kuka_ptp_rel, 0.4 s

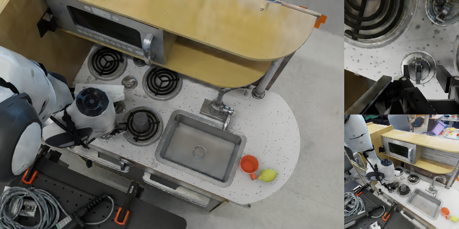R joints 8 50 3 -123 52 175 116, 496 64 22, 7 13 -99, 40 -91 -9, 44. Camera 286 -261 1081, 31 14 -94, 42 -91 0

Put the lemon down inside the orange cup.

PTP_REL {A1 0.05, A2 0.04, A3 0.00, A4 0.06, A5 0.06, A6 0.00, A7 -0.02}
GRIP(43.9)
